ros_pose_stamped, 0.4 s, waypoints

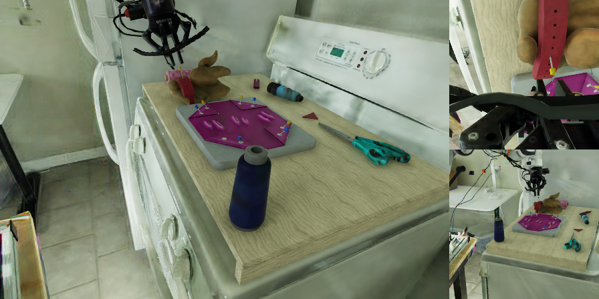R 544 283 177, 10 -40 -91, 95 -24 21, 20. Camera 217 -372 348, 52 67 -53, 81 -59 5
pose: {position: {x: 0.5441, y: 0.2833, z: 0.1773}, orientation: {x: 0.783, y: 0.585, z: -0.083, w: 0.196}}
gripper: {position: 0.0195}

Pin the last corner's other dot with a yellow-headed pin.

pose: {position: {x: 0.5543, y: 0.2864, z: 0.1595}, orientation: {x: 0.783, y: 0.585, z: -0.077, w: 0.195}}
gripper: {position: 0.0191}
